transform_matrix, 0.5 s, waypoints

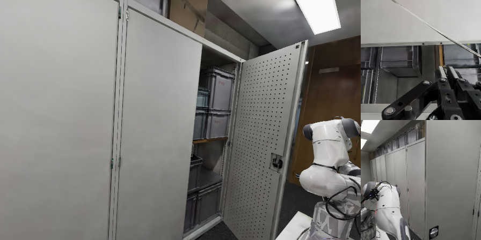R 200 -351 429, 77 64 -3, 5 -1 100, 8. Camera -48 903 835, 80 -59 -9, -58 -81 9
matrix: -0.637 0.053 0.769 0.200 0.770 -0.014 0.638 -0.351 0.044 0.998 -0.032 0.429; gripper: 0.008

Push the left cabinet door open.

matrix: -0.583 0.009 0.813 0.238 0.813 -0.001 0.583 -0.260 0.006 1.000 -0.006 0.450; gripper: 0.001
